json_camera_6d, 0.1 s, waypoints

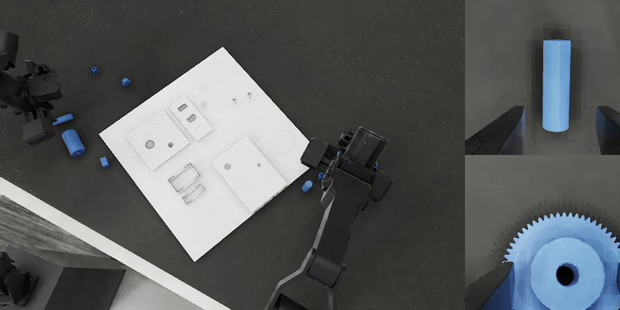R 256 18 897, 26 -19 95, 87 47 -14, 44. L -425 -97 914, 17 22 96, 36 89 -27, 30. Camera 897, -1 -29 -96
{"right": {"position": [0.256, 0.018, 0.897], "rotation": [0.414, -0.865, -0.284, 0.873, 0.466, -0.145], "gripper": 0.044}, "left": {"position": [-0.425, -0.097, 0.914], "rotation": [0.917, -0.392, -0.070, 0.360, 0.892, -0.273], "gripper": 0.030}}

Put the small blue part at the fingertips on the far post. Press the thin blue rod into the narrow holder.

{"right": {"position": [0.256, 0.014, 0.884], "rotation": [0.417, -0.862, -0.287, 0.871, 0.469, -0.144], "gripper": 0.030}, "left": {"position": [-0.425, -0.098, 0.914], "rotation": [0.919, -0.389, -0.069, 0.357, 0.892, -0.276], "gripper": 0.030}}
